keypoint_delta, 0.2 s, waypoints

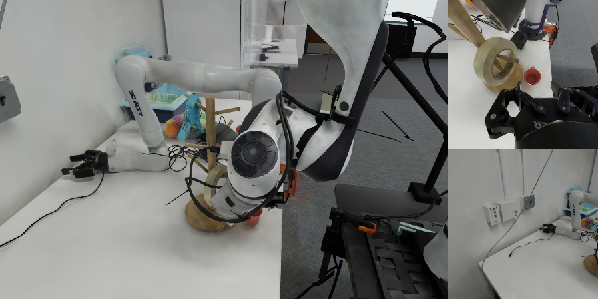R 71 473 574, 8 78 61, 99 0 -12, 77. Camera 561, 0 48 88, 100 0 0

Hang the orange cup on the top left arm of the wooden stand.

R501515513504500499495501500
